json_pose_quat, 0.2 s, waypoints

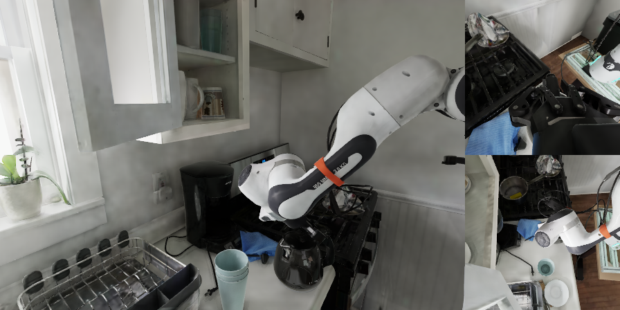R 383 -28 142, -35 -65 -67, -87 49 -2, 45. Camera 86 616 566, 72 -65 -22, -67 -74 -2
{"arm": {"position": [0.383, -0.028, 0.142], "rotation": [0.344, 0.460, -0.791, 0.212], "gripper": 0.045}}

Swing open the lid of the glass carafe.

{"arm": {"position": [0.387, -0.024, 0.147], "rotation": [0.362, 0.454, -0.785, 0.213], "gripper": 0.004}}
